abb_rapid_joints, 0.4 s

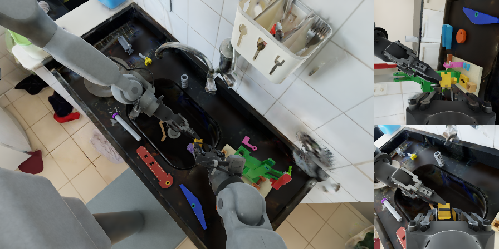R joints 59 39 -114 113 116 -16 -6, 460 -42 336, 25 65 -72, 69 -64 -34, 33. L joints -47 -55 123 -103 9 -9 -32, 470 -16 325, 24 -89 -39, -12 37 -92, 19. Camera 293 -157 1080, 23 25 -94, 73 -68 0
T_ROB_R: MoveAbsJ [58.6,39.5,-113.6,113.0,116.2,-16.0,-6.3], vmax, fine, tool0;
T_ROB_R: g_MoveTo 33.1;
T_ROB_L: MoveAbsJ [-47.4,-54.8,123.2,-102.6,8.8,-9.1,-31.7], vmax, fine, tool0;
T_ROB_L: g_MoveTo 19.5;

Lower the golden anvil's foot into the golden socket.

T_ROB_R: MoveAbsJ [57.2,40.8,-113.2,112.4,116.5,-14.9,-5.7], vmax, fine, tool0;
T_ROB_R: g_MoveTo 33.8;
T_ROB_L: g_MoveTo 0.0;
